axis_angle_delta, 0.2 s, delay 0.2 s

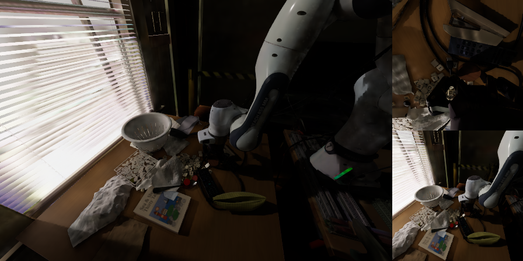R 492 41 25, 0 0 -100, -92 38 0, 64. Camera 476 481 596, 20 -74 -64, -97 -26 1

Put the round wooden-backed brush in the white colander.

position: 4.0 -0.6 10.6; rotation: 0.13 -0.34 -0.93 9.9; gripper: 2.4
